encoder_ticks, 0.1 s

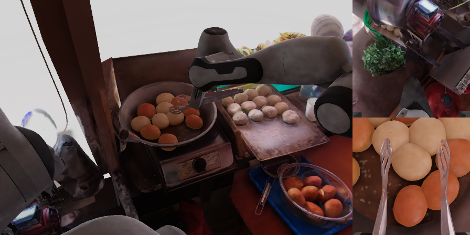R joints 39 24 -12 -97 11 127 7, 603 22 271, 7 11 -99, 86 -50 1, 59. L joints 32 -59 15 -153 13 95 35, 154 512 408, 0 -1 -100, 75 -66 0, 78. Camera -242 279 983, 72 -15 -67, -20 -98 0
2486,2325,1907,945,2172,3492,2124,59,2411,1376,2220,304,2194,3126,2443,78

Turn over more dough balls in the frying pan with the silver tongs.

2481,2308,1914,920,2174,3504,2117,59,2411,1376,2220,304,2194,3126,2443,78
